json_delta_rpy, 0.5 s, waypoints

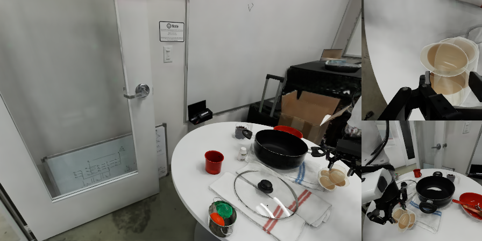R 385 -138 102, -2 -2 -100, 96 26 -3, 52. Camera 329 717 612, 72 -52 -46, -58 -81 1

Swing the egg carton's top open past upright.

{"arm": {"position": {"x": -29.9, "y": -3.6, "z": -19.5}, "rotation": {"roll": 2.0, "pitch": -3.7, "yaw": 0.7}, "grip": 0.74}}
